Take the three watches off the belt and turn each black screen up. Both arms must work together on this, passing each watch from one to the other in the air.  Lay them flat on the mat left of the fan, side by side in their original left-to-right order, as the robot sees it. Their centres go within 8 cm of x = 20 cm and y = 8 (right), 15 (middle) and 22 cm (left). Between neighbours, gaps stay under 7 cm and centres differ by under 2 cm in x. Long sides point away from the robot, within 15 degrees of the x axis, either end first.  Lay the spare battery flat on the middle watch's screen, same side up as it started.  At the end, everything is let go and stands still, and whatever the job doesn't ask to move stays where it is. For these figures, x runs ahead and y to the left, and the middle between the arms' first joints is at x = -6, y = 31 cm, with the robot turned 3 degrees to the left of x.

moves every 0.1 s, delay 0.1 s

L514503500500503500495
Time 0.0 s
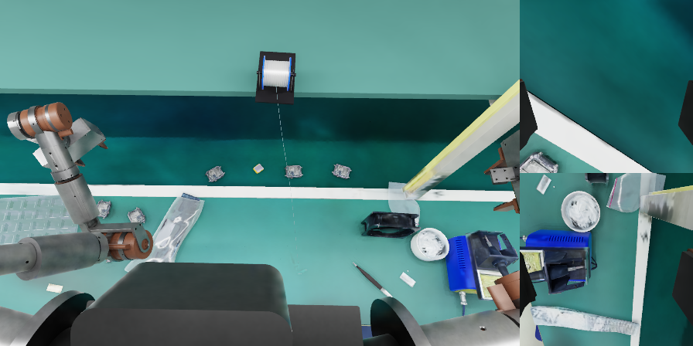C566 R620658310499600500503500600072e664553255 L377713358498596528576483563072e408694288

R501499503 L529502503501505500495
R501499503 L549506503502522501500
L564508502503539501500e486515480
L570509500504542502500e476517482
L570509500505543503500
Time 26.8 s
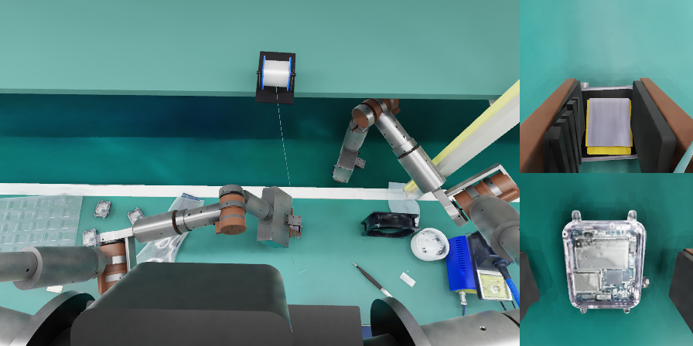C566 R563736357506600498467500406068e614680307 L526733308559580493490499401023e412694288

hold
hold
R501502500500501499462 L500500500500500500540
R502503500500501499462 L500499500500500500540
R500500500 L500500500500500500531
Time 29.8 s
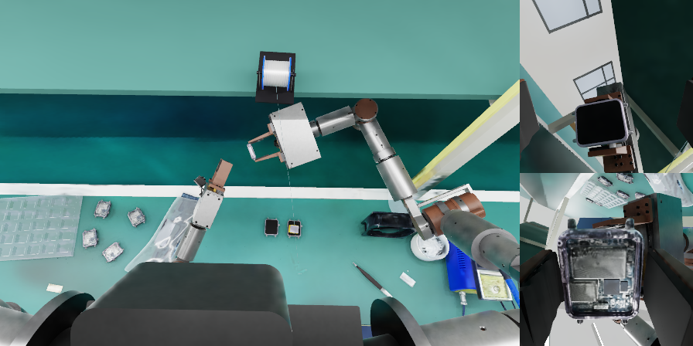C566 R492683346407523473535540415041e597688301 L477683339537462585515412454070e384708236

R487491496500497508490 L502494506498496494500
R497497499 L501498502
hold
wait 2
L503498507
L506495514499501499500
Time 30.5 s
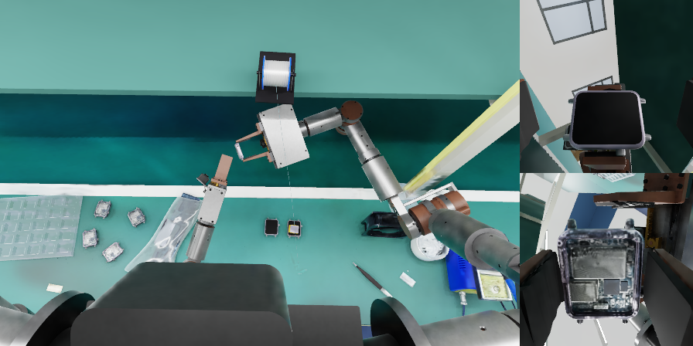C566 R486680344406513468534543417041e590687301 L478681341529462588510410458070e392707235

L508495513
L510496510e506501517
L506497505e501501514
L502498502
hold
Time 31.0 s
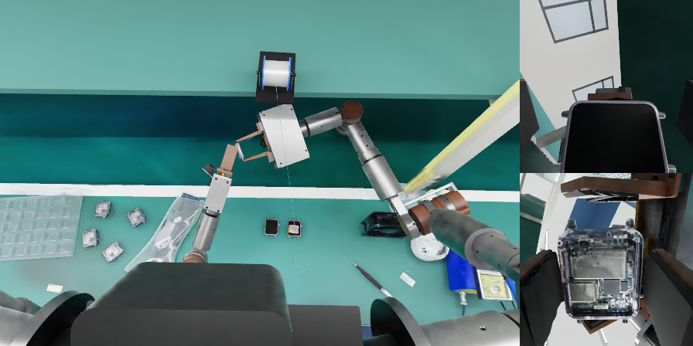C566 R486680344406513468534543417041e590687301 L482679346529463588509409459070e395707240

hold
hold
L501499499500500500468
L502498498500500500468
L502499499500500500487
L501500500500500500491e498501505
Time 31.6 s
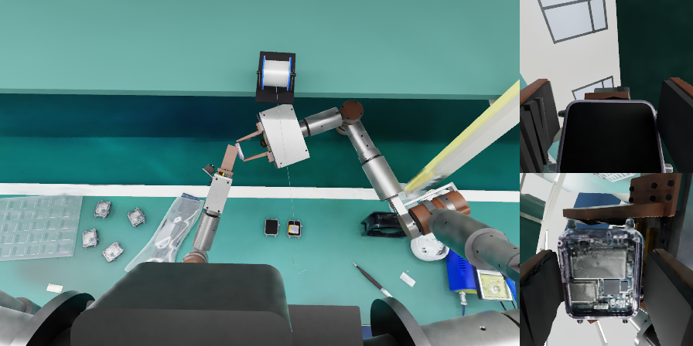C566 R486680344406513468534543417041e590687301 L482679346529463588509410458049e395708240

L500500500500500500491e497501505
L500500499501500500491
hold
hold
hold
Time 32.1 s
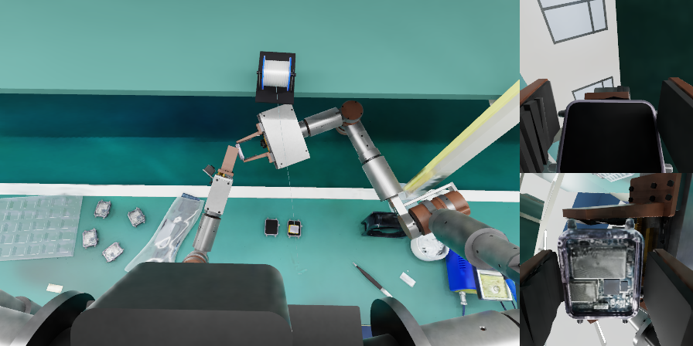C566 R486680344406513468535544417041e590687301 L482679345529462588510410458049e394708241

R500500500500500500520
R500500500500500500520
R500500500501500500506
hold
hold
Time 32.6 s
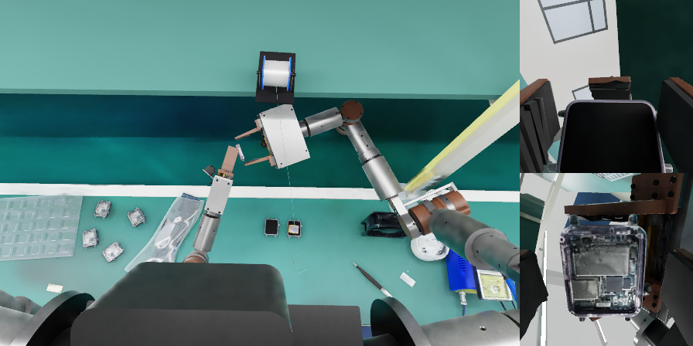C566 R486680344406513468535543417060e590687301 L482679345529462588509410458049e392708241

hold
R502500501 L495503492500501501490
R503500501 L489507483501502503490
R505500502500499500500 L508518470508514515490
R507500503 L530528460514525526490
R509499504500499501500 L539532460516528531490
R510499504 L544532465517528532490e467496532
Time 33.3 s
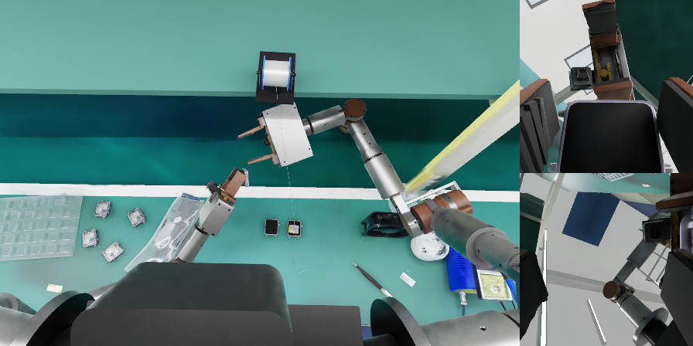C566 R489679345406512467535544417060e591687302 L489689331561464571520421443049e376708247

R513499505500498500500 L546532470517527533490e485496531
R515499505 L547533474518525534490
R516498506 L548532477518524534490
R518498505 L550532480518524534490
R518498504 L550530485518523533490e549492545
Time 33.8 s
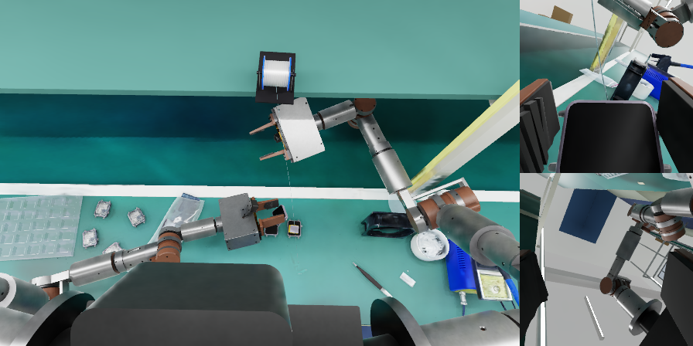C566 R496679348407512465537544418060e595685304 L515708314598504520520461410049e374706266

R517499504 L551530488519522534490
R514499503e516498501 L547534491518520532490
R512499503500502500500e516499500 L544532495517518529490
R510499502 L529525498510510517490e552483510
R508499502501501499500 L515513500504504505490e528498487
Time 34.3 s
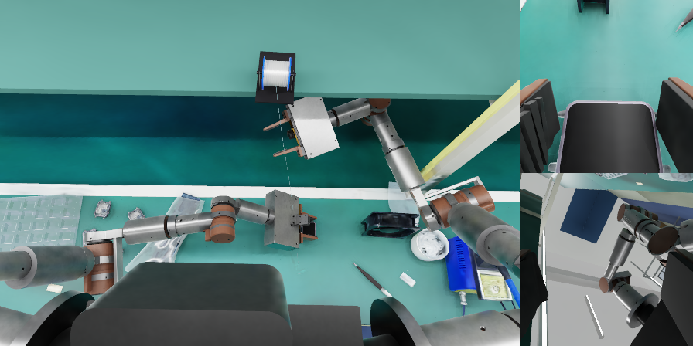C566 R504677349407511466536544418060e602684305 L539727307582557495495498400049e404696289

R506499501 L506513498
R504500501 L503512499
L501508500
Le503502494
Le502502494
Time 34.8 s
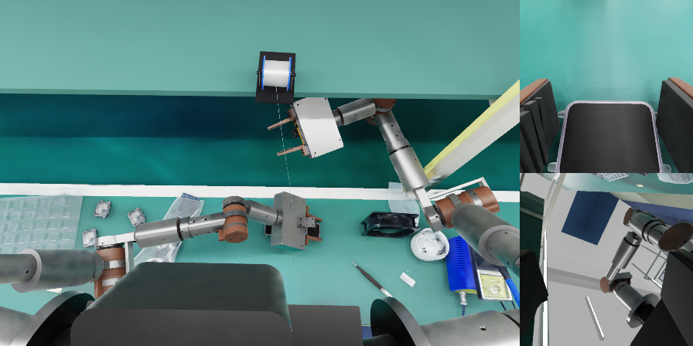C566 R507677350407512467535544418060e604685305 L542733307580560494493500400049e410696286

hold
hold
hold
L500500500500500500520
L500500500500500500520
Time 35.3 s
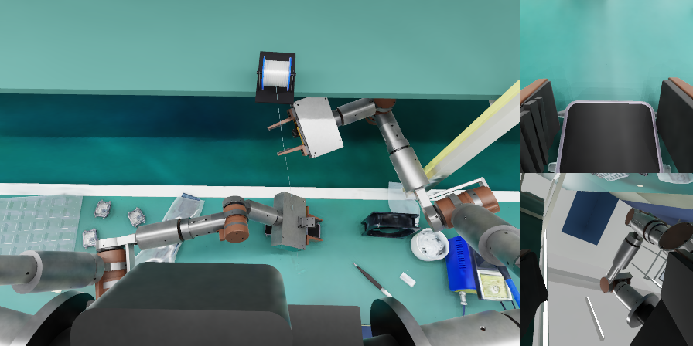C566 R507677350407512467535544418060e604685305 L542733307580560494493500400054e411696285

L500500500500500500507
hold
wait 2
L497486500
L494473500
L471466502500501498500
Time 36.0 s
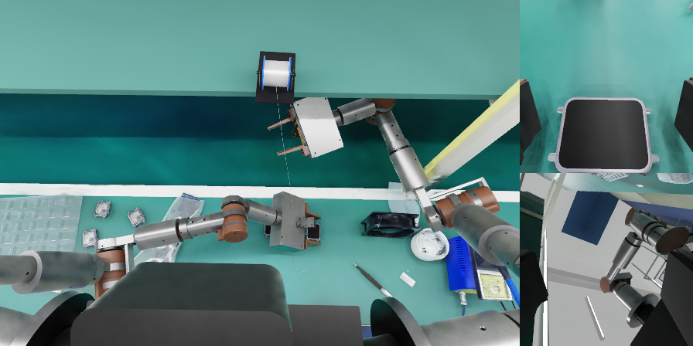C566 R507677350407512467535544418060e604685305 L541730307579561494493499400068e409697285

L449461503500501497500
L439467505e457512494
L436474505500499501500e460511489
L451481503
L466486502501499502500
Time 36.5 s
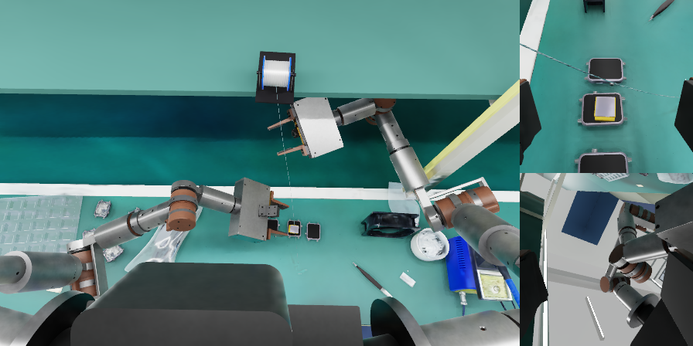C566 R507677350407512467535544418060e604685305 L514712309580559494493500400068e391701285

L483493502
L497499501e501502495
Le504502494
hold
hold
